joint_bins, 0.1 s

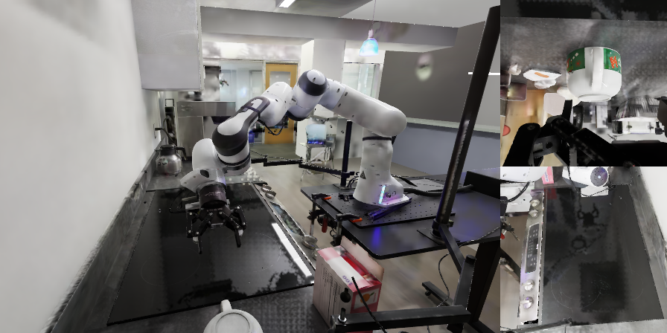R joints -24 64 48 -86 19 137 -106, 685 315 124, -4 82 -57, -100 -5 0, 88. Camera 728 808 479, -22 -93 -29, -97 23 0

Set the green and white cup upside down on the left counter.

done
